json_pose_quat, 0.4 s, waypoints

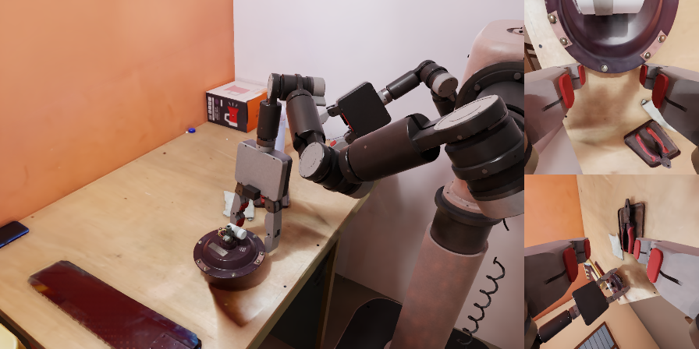R 481 -7 170, 63 53 -57, -59 -16 -79, 90. L 465 310 38, 3 14 -99, 99 -16 1, 106. Camera 9 976 752, 46 -71 -54, -84 -55 1
{"right": {"position": [0.481, -0.007, 0.170], "rotation": [0.441, -0.748, 0.476, -0.139], "gripper": 0.090}, "left": {"position": [0.465, 0.310, 0.038], "rotation": [0.041, -0.761, -0.645, -0.057], "gripper": 0.106}}

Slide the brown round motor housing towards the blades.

{"right": {"gripper": 0.089}, "left": {"position": [0.468, 0.376, 0.035], "rotation": [0.047, -0.758, -0.648, -0.053]}}
